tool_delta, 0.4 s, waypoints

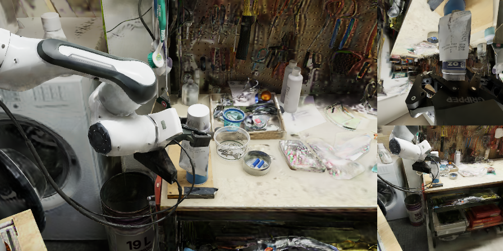R 34 699 924, 66 40 64, -70 0 72, 88. Camera 913, 0 60 80, 100 0 0

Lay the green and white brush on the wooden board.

R477518421499501500493
